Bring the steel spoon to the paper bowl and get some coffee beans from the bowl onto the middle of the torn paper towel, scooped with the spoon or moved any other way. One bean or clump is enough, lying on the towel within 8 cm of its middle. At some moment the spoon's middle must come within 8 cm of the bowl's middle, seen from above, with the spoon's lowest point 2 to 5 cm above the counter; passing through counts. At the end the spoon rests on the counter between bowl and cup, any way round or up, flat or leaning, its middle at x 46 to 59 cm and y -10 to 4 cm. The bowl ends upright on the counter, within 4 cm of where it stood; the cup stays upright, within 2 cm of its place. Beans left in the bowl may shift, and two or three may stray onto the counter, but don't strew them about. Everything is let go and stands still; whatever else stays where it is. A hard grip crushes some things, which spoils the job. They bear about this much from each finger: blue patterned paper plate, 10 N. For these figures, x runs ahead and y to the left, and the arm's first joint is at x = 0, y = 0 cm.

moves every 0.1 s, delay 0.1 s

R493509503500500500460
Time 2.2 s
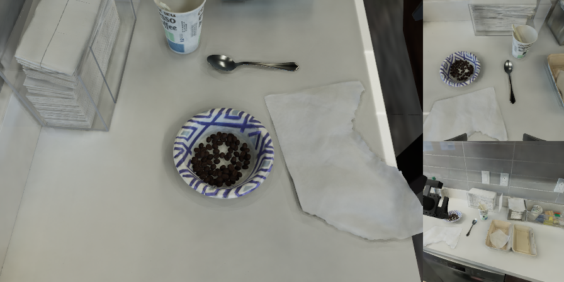C563 R561579340429571506509500600074

R487517506500499500460
R479530509500499499467
R475544512500498496488
R476554511500496493508
R476555510500495494500
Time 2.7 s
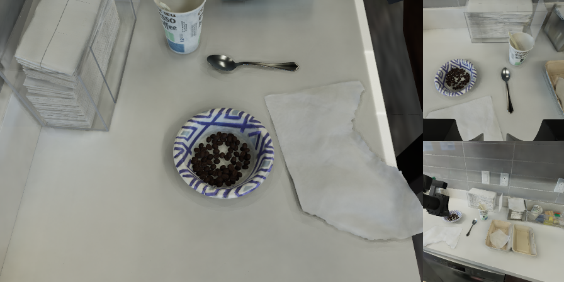C563 R554582344427568508510500599028

R475551509500495496500
R474549510500495497500
R482539506500496497500
R483540507500496497500
R482543508500495497500
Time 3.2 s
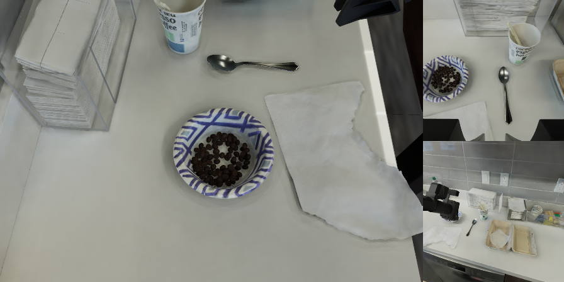C563 R545596348429570506508500600026

R478551510500495496500
R487546508500496495500
R487544507500496495500
R484542507500496497500
R480548510500496496500
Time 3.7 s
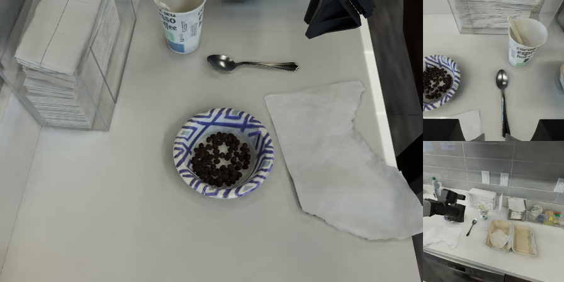C563 R537606352429570505506499600026

R486541508500496496500
R486533507500496497500
R483523507500496500500
R481523507500496501500
R485525507500497499500
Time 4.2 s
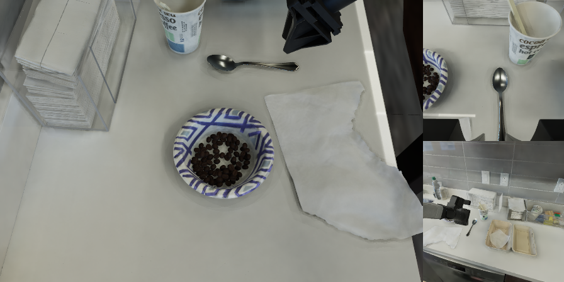C563 R531618355431572504504499600026

R490525506500497498500
R493520504500497498500
R494518503500497498500
R495518503499497498500
R495520503499497498500
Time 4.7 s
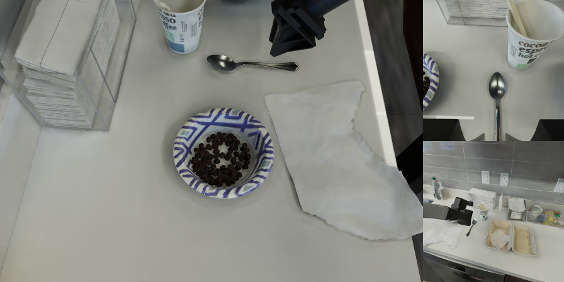C563 R527622356430572503503499600026

R497521504499497497500
R497522504500498497500
R498520503500498497500
R499517502500498497500
R501515502500498497500
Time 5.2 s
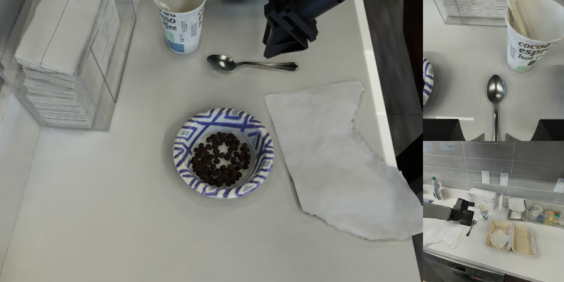C563 R525625357430572503503499600026

R501515501499498497500
R502515501499498497500
R502515501499498497500
R503514501500498497500
R502509500
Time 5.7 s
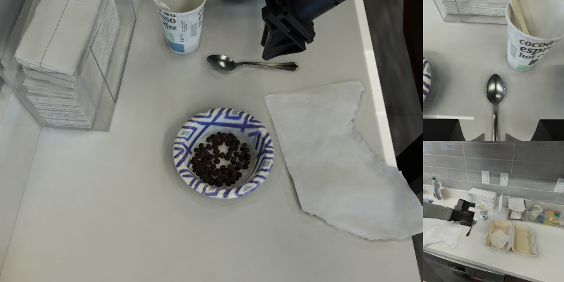C563 R524627358431572502502499600026

R501503499
hold
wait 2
R501503500
R501506500
R501507500
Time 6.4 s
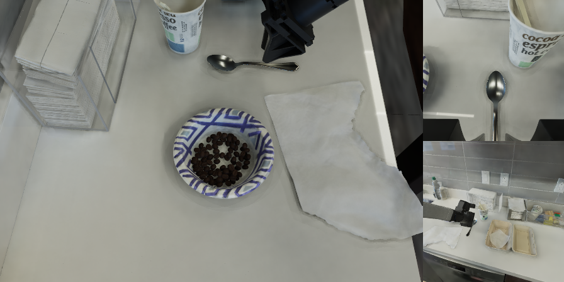C563 R525628358432573501500499600026

R502510501
R504513500
R505513500
R506515500
R507517500
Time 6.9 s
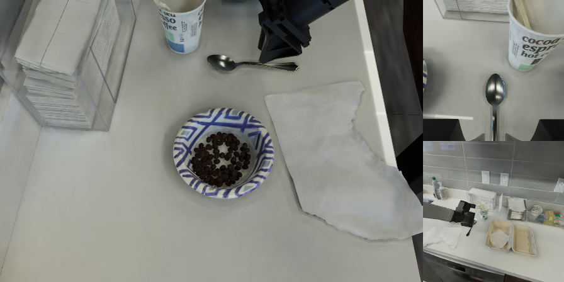C563 R523629358430572501500499600026

R509518500499501497500
R510520499499501497500
R510520499499501497500
R510519499499501497500
R510518499499500497500
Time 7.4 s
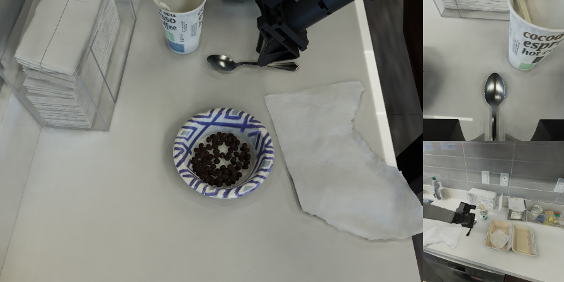C563 R523632358430571501500498600026

R510517499499500497500
R510517499499501497500
R510517499499501497500
R510517499499501497500
R510515499499501497500
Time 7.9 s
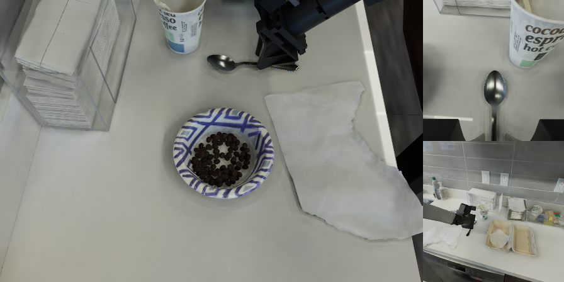C563 R523634358430571501500499600026

R510514499499501497500
R510512499499501497500
R510512499499501497500
R511513499499501496500
R511513499499501496500
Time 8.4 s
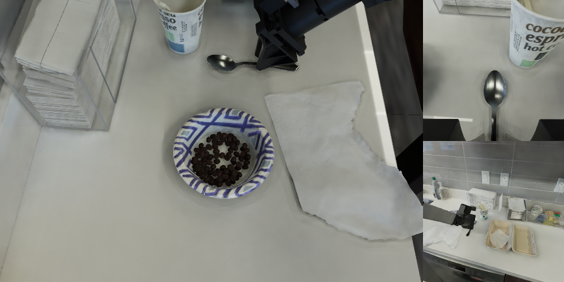C563 R523634358430571501500499600026

R510511499499501496500
R506507499
R500500500500500500500
hold
R501499500
hold
R501500500500500500473
R501500500500500500473
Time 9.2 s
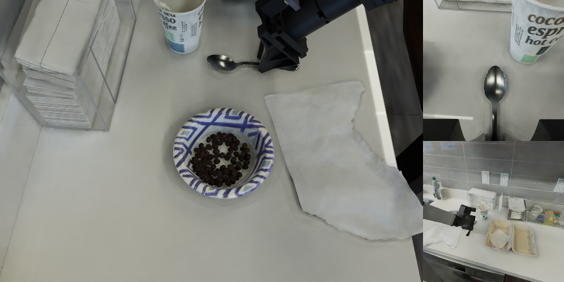C563 R524636358430572501500499600020

R501500500500500500486
R501500499500500500494
R501500499500500500494
R501500499500500499494
R501491499
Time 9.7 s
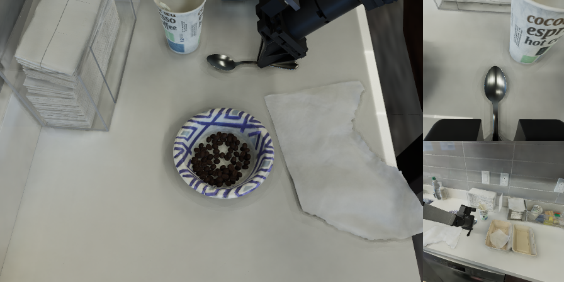C563 R524636358430571501500499600007

R501483499
R503465496
R504447494500500497494
R508436483500500493494
R507429475501500491494
R513439464502501488494
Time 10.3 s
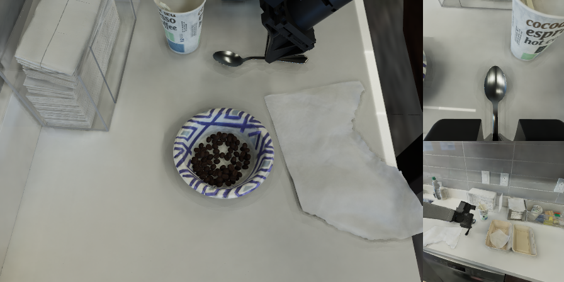C563 R526628357435576499500500600006

R521457460502501485494
R528474465502503482494
R526483481502505485494
R520482489503506489494
R515481491503505491494
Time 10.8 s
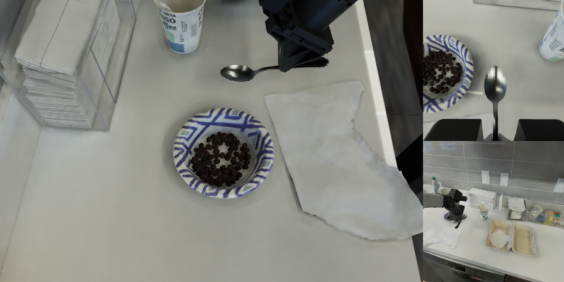C563 R530618342448586496496502600006

R511479490503504493494
R507479487503503495494
R505483488503503496494
R505487493503503496494
R504487494503503497494
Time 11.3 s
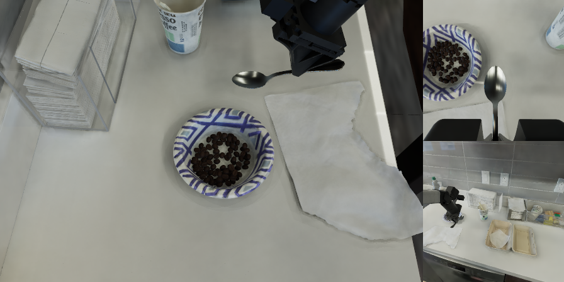C563 R534616338456590497497502600006

R502487494503503497494
R502488493503503497494
R501488492503503497494
R501490495503503497494
R500491497503503498494
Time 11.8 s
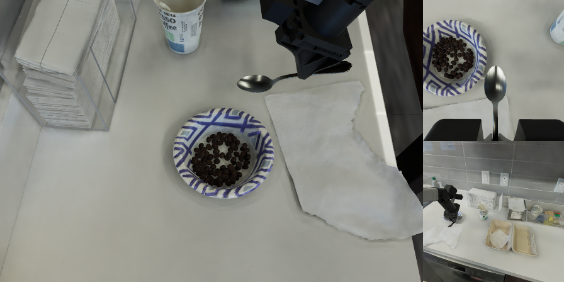C563 R536614335460592498497502600006

R499492499503503499494
R499491500503502500494
R497491500503502501494
R497491499503502501494
R497491499
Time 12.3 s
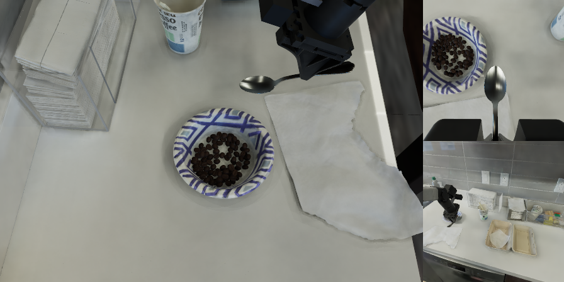C563 R536614335462592499499501600006

R498494499
R500498501
hold
hold
hold
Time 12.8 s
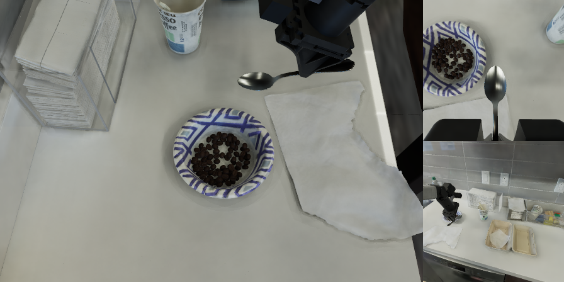C563 R535612335461592501500499600006

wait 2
R494500492
R489500483
R482500471
R479501462
R483501467
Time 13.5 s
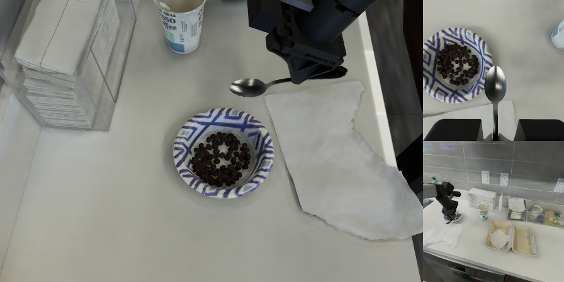C563 R531612330460592501499498600006

R484504469
R484507471
R485508475
R488518476
R491526478
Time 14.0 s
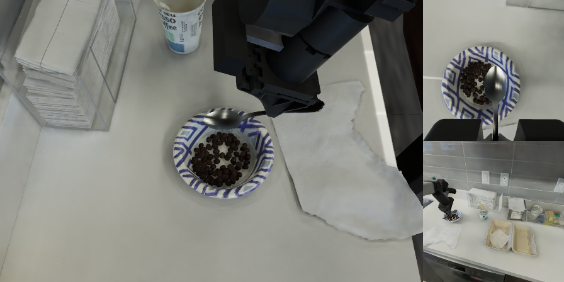C563 R522613317460591501498499600006

R493528485
R493525489
R492513493
R490504496499501504494
R491495498499500504494
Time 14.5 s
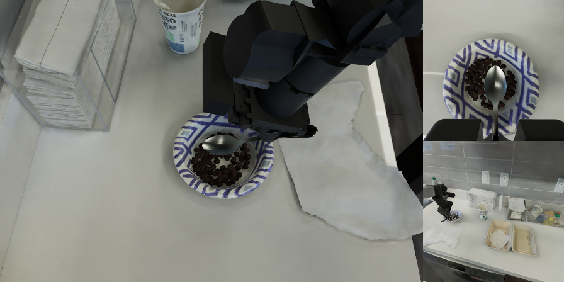C563 R521622313464593502499498600006

R493488498499500503494
R493474501499500503494
R494461504
R497465518
R502475529
